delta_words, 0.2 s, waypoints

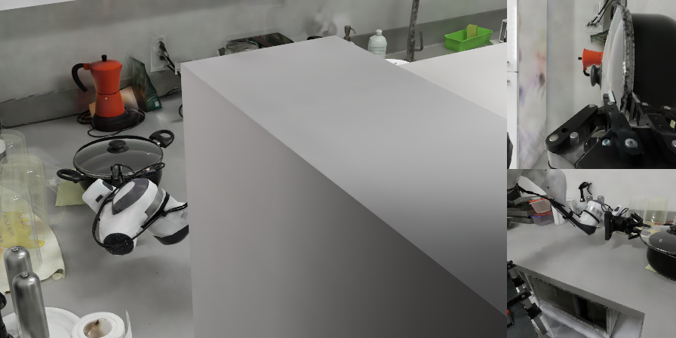R -359 904 1632, -17 0 99, 0 100 0, 21. Camera 1025, 0 48 88, 100 0 0

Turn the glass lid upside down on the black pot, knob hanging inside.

R left 3 up 56 away 16 tipnear 3 tipright 1 close 21
